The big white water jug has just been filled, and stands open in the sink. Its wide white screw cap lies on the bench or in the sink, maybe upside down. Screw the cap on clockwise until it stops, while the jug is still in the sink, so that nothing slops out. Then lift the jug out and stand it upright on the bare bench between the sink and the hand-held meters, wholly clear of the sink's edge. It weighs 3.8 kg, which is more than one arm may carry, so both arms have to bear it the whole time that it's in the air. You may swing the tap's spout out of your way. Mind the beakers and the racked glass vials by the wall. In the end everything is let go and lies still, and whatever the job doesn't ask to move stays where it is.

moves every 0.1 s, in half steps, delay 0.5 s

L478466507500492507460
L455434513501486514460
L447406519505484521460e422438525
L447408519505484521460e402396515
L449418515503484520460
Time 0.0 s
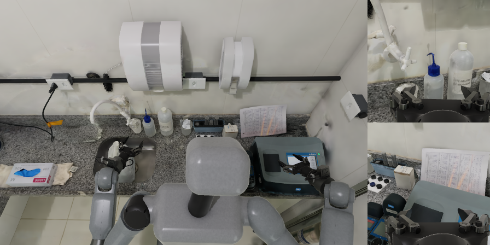C556 R624761373473558577594498534090e612731230 L429765410529529591595499470089e402768259

L449420515503484520464
L447418516503484520481e433382520
L447418516500482520500e440376519
L445418516500482520500
L443416517503484520500
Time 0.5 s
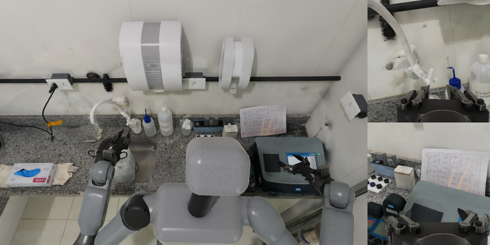C556 R624761373473558577594498534090e612731230 L416746414511530595598513484019e388754264

L440418517503482520500
L443420517501482519500e481388519
L447444512501492522500
L448466506499502523500
L446502497497512522500
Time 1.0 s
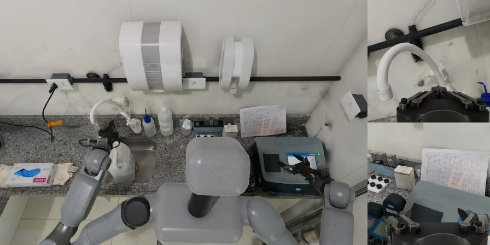C556 R624761373473558577594498534090e612731230 L402725418492529595596529499000e375728268

L445524493496522525500
L442544493496524525500e527476445
L436550495496522525500
L433550500496522525500
L434546504496522525500e499516498
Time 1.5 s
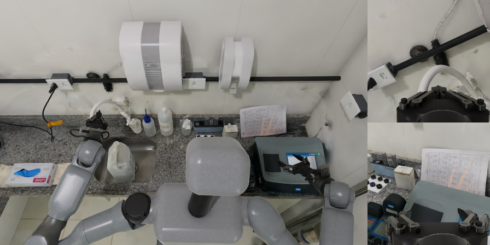C556 R624761373473558577594498534090e612731230 L390712420485525596588547501000e374712268

L434544511499522526500e492532513
L437538516504522522500
L438538521505522524500
L438540523503522525500
L441538528505522524500e480524547
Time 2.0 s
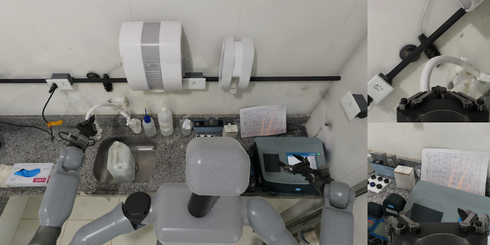C556 R624761373473558577594498534090e612731230 L381724420505527596571567478000e377708260

L443536530505520524500e479528553
L450530534508518521500
L456526535509518518500
L460524534509518518500
L460524534507518520500
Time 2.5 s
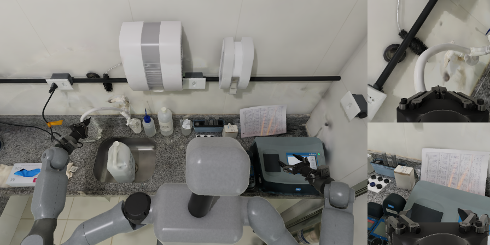C556 R624761373473558577594498534090e612731230 L371734425524527593547581465000e374712268

L472506493497504517500
L486486453488492514500
L502470429485492513500
L520476460493500508500e512514462
L529484461493498510500e514516465
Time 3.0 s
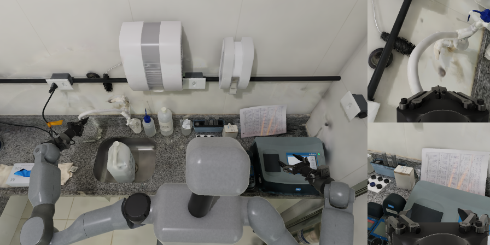C556 R624761373473558577594498534090e612731230 L366742433538527588523590463000e370715278

L534494448483496515500
L538486447486498515500
L551496465485504513500
L564518468481506514500
L567516476482508513500
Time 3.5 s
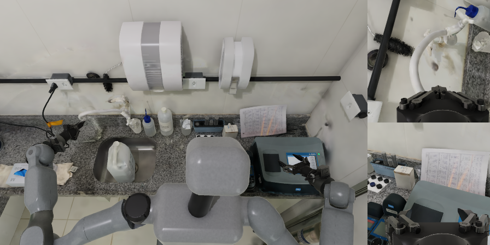C556 R624761373473558577594498534090e612731230 L364740421530540587516587454000e372716272

L568520477482508513500
L569524482481508514500
L575528484481510514500
L550516490489506508500
L549516489489506508500
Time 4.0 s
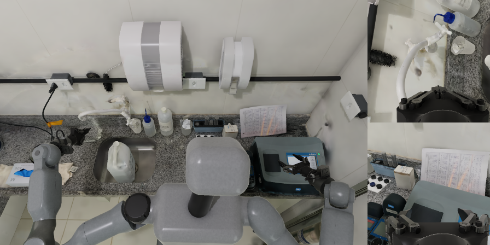C556 R624761373473558577594498534090e612731230 L376741411525556579505580441000e374715266

L557524483484506512500e491508524
L574526483482510513500e487510537
L550514490490506507500
L548514492489506508500
L558518487484506512500
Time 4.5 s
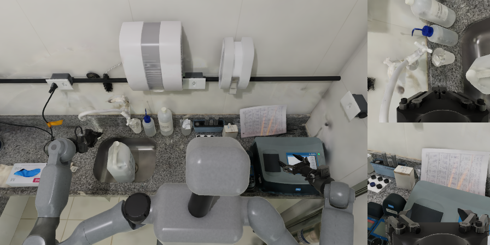C556 R624761373473558577594498534090e612731230 L389746407522569569495571430000e373714269

L577522486482510513500
L547514490490506510500
L547514493493508508500
L558518492490508507500
L576522489489512508500
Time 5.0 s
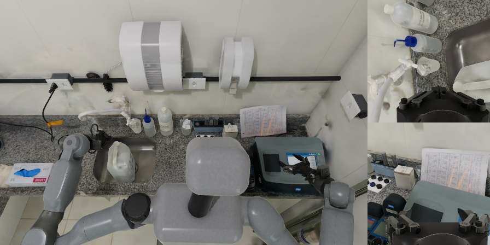C556 R624761373473558577594498534090e612731230 L404752403518580557485560421000e370715277

L548514492494508505500
L548512494494508505500
L560514493492510506500
L577518493492514506500
L546512496495508504500
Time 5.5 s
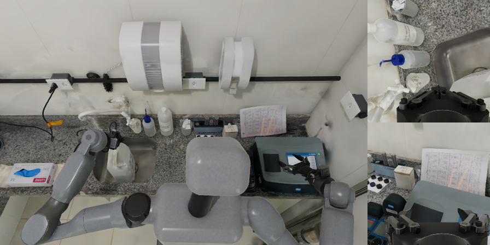C556 R624761373473558577594498534090e612731230 L418756401515586548476550417000e368715289

L548512494495510504540
L560514493492510506540
L577518493490514507540
L549512496495510504534
L546514496495508504522
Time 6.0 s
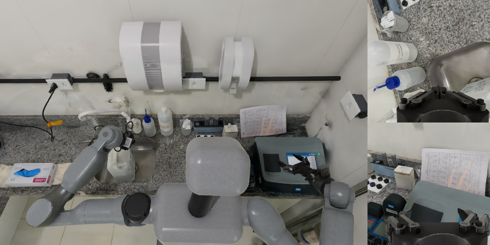C556 R624761373473558577594498534090e612731230 L432760400515590542467544417000e367715303

L558516495492508506511
L576520492490514507500e522476588
L546510496495510504500e514470549
L542508499495508504500
L559512499494508505500
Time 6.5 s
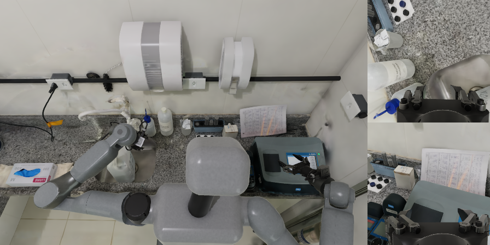C556 R624761373473558577594498534090e612731230 L444762399514592536460538417059e369715319

L574518496492512506500
L543510498494508505500e526462548
L543512498494508505500e529450546
L553510501495508506500
L569516496493512508500
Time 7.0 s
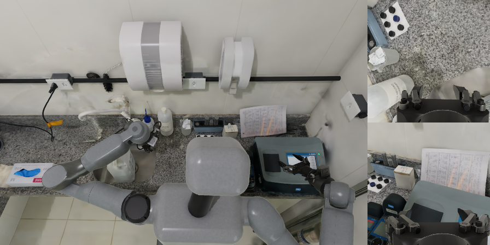C556 R624761373473558577594498534090e612731230 L460766397513595528450531419061e374711335

L544510500495506504500
L545512497494506505500e541452542
L556516496492508506500e558438552
L566514501493512508500
L540510503495506504500
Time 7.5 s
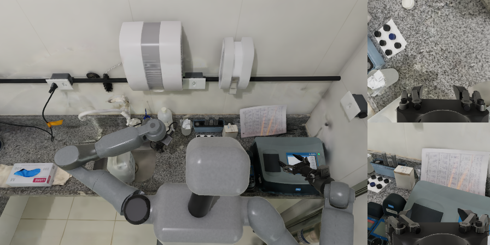C556 R624761373473558577594498534090e612731230 L475769396511597522442524422061e384703352

L543512501495506504500e552460534
L559516496492510506500e572448541
L568514502493512508500
L542508506496506505500
L544512502495506504500e561462522
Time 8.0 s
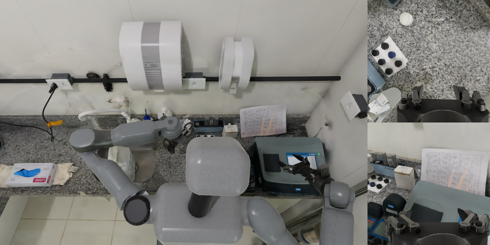C556 R624761373473558577594498534090e612731230 L488773395508599515435517426061e397694365

L559516496494510505500e581454525
L567514503493512508500
L541508505496506505500
L542514504495506504500e562478514
L558522497492510506500e582476517
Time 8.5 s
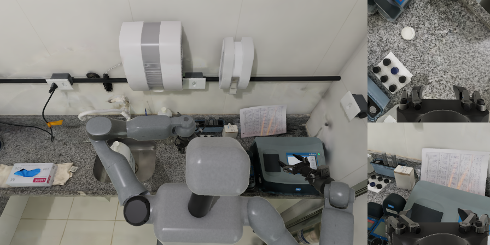C556 R624761373473558577594498534090e612731230 L502776393506600507429509430061e413687374

L561522502493510508500
L558524505497508502500
L561532502498508501500
L552528499500508500500e560506511
L547532500500508500500e553508508
